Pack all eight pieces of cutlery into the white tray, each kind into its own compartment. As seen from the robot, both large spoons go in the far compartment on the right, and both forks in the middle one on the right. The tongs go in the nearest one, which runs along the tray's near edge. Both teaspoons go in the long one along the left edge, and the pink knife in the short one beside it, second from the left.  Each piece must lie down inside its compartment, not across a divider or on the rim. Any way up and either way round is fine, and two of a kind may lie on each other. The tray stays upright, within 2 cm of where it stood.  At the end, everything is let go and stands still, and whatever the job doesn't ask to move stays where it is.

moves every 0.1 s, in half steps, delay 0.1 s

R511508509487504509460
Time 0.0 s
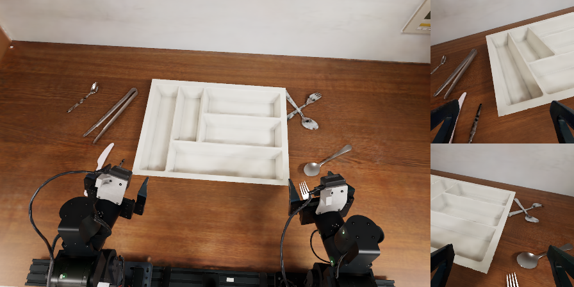C563 R558661312486526595598489518094 L450668316520536591595517472094

R520516518473508518460
R524514524466510527463
R521496528471508531480
R519490530473510531491
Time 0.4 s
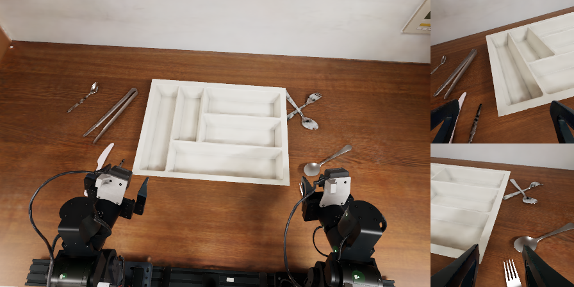C563 R562668315490543590599499512040 L450668316520536591595517472094

R517492531471512531500
R519492532473514531500
R523494534470518529500
R523498534470520527500
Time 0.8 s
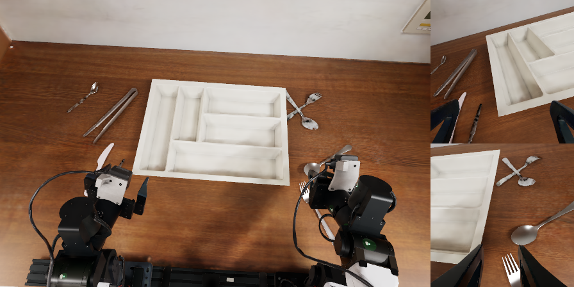C563 R567671319490560580599515502035 L450668316520536591595517472094

R525498534470524527500
R529498536470528523500
R533498535470530521500
R538498539471532517500
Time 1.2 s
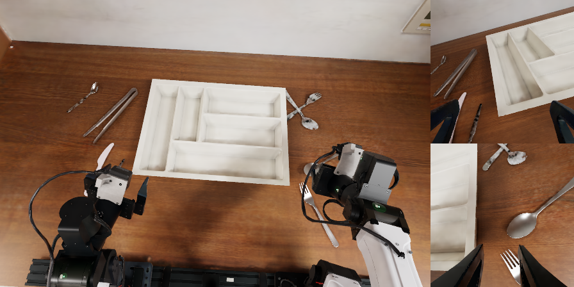C563 R570675322488576564595527486035 L450668316520536591595517472094

R540500539471534515500
R539502537469536513500
R541504537469538513500
R544504538471540509500
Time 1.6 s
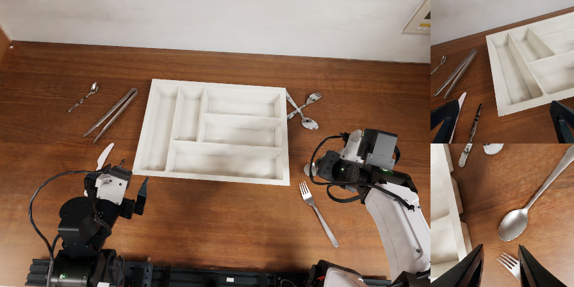C563 R574678327489587548589530466035 L450668316520536591595517472094

R544506538470540507500
R544508538470542505500
R544508538470542503500
R543508536470542501500
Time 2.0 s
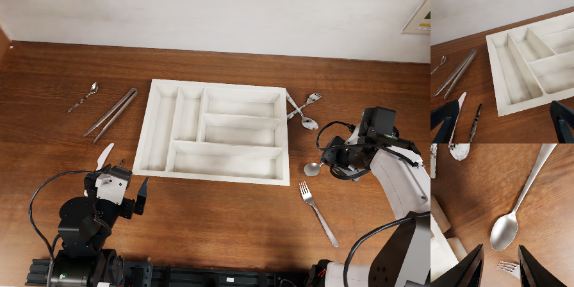C563 R579681331492595531580525445035 L450668316520536591595517472094

R541508537472542498500
R533504529482532498500
R530504525486528495500
R526504524484526495500
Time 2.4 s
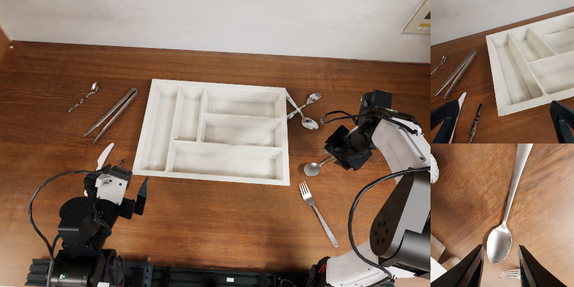C563 R584683335495599516569515429035 L450668316520536591595517472094

R526504524486524495500
R524504522488522495500
R522502518490520495500
R520502520490518495500
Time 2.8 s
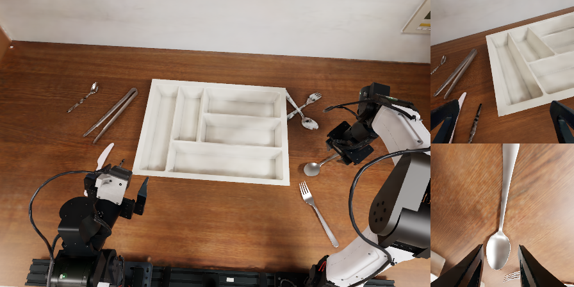C563 R586685337496600507561508421035 L450668316520536591595517472094

R518502517492514495500
R518504517492514495500
R518504517490516495500
R515502515494512495500
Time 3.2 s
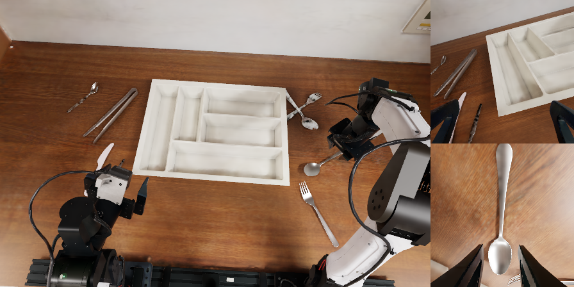C563 R588685339497600501556502417035 L450668316520536591595517472094

R513502513497510494500
R511498509499506494500
R509498507500504496500
R509498507
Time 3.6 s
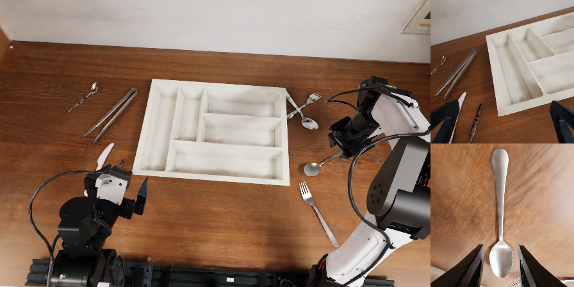C563 R589686340498600499553500415035 L450668316520536591595517472094

R507500507
R505500506
R504500502
hold
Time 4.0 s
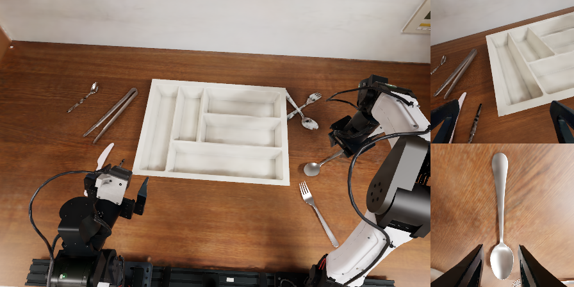C563 R590686340499600499552499414035 L450668316520536591595517472094

hold
hold
hold
R498518500 L490506525488500505461
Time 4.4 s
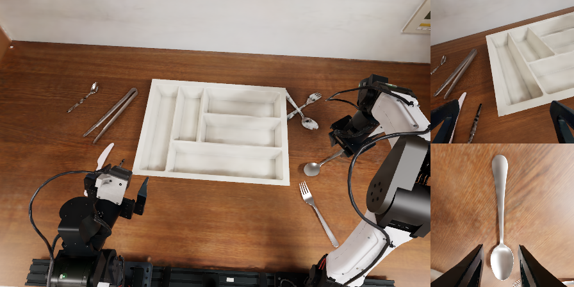C563 R590686341500600499552499414035 L450668316520536591595517472094

R498534500 L480514550477502508461
R496552496 L474522565465504513482
R495564486 L476506572467510515500
R492560479492500503500 L483488564479512514500
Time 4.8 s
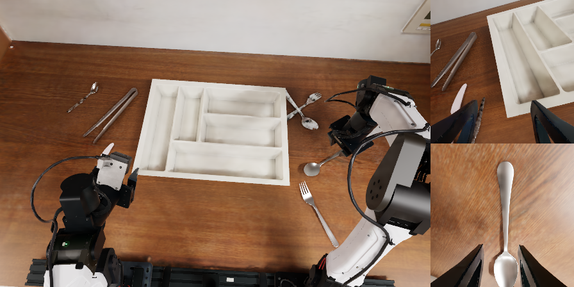C563 R591689343501600501551501414035 L446674323517553583595514471055

R492550479492498503500 L480486570483512514500
R494542482 L477488576481510516500
R495536484 L476482572485510513500
R492534483 L472492573481508514500
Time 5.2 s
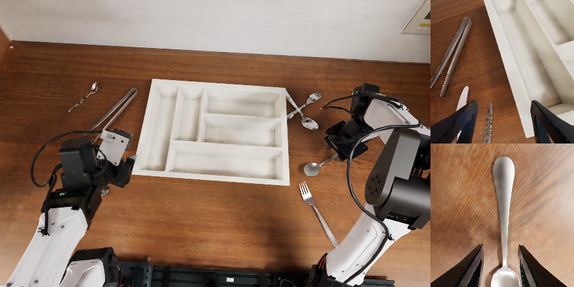C563 R590696342500600500551500414035 L443677333517569571593513465055

R492534483 L467494577477508516500
R494528482 L472492567483506516500
R492526483 L466492569483506516500
R494526482 L462496574477506516500
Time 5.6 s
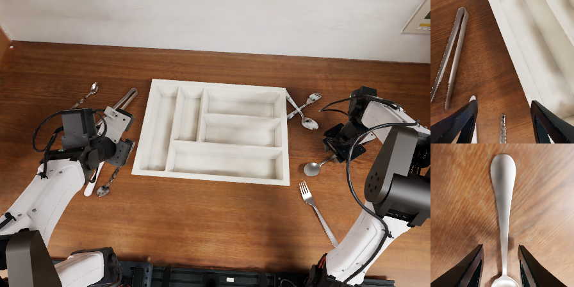C563 R590698342500600500551500414035 L440679343516580558591511460055

R494524482 L467494563485504513500
R492520481 L465496563487504515500
R492516483 L464498565481506516500
R495516484 L461502580475506516500
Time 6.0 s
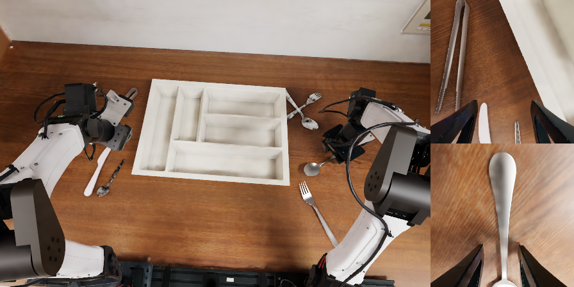C563 R590700342500600500551500414035 L437680352513588545589510456055

R495516484 L461504578475506516500
R495516484 L460502576479506514500
R495512486 L462502574481506514500
R495510486 L464504567483506512500
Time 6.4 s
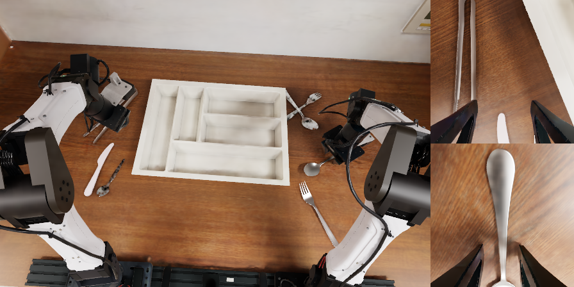C563 R590700342500600499551499414035 L433682363509596528588506452055

R495510486 L465506563483506512500
R495510486 L467506557485506511500
R495510486 L469506555487506511500
R495510486 L475502538493504509500
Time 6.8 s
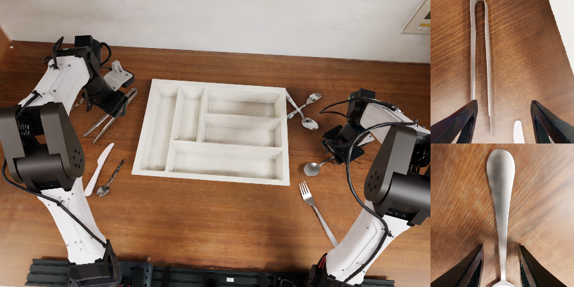C563 R590700342500600499551499414035 L429684371505599515586503449055

R495510486498500500464 L479502534493504507500
R495510486498500500464 L481502530491504507500
R496512480494500501488 L483504530495504506500
R496508478494500499491 L482508526494504505500
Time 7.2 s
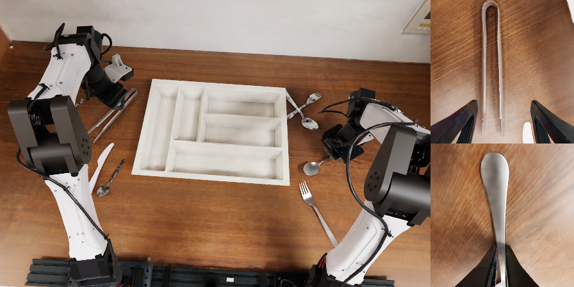C563 R590700343499600501551502414009 L427684376503600509586503448055

R496508478492500499491 L486506521494504505500
R496510478492500499491 L484506525494504505500
R498510478494500499491 L487506517496504504500
R498510480494500499491 L488506519496504504500
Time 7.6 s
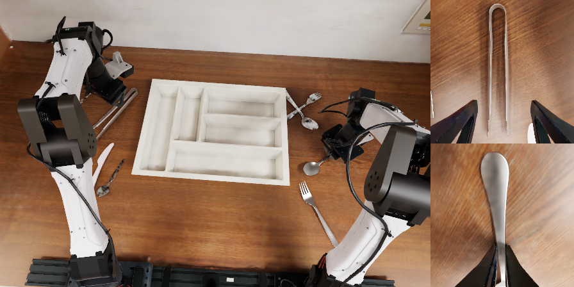C563 R590700343499600501551502414009 L426685379501600505585501448055

R496510478492500499491 L487504517494504505500
R496510478492500499491 L488506519
R498508478494500499491 L491508513
R498508480494500499491 L493506507
